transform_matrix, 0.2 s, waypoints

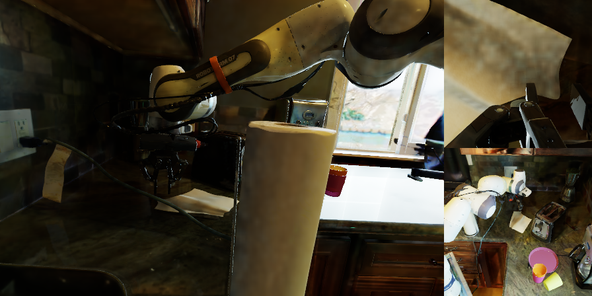R 693 318 40, 1 2 -100, 38 93 2, 35. Camera 124 558 302, 77 -61 -20, -61 -79 8
matrix: -0.927 0.375 0.008 0.693 0.375 0.927 0.021 0.318 0.000 0.023 -1.000 0.040; gripper: 0.035

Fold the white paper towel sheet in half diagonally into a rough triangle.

matrix: -0.921 0.389 0.002 0.706 0.389 0.921 -0.005 0.320 -0.004 -0.004 -1.000 0.037
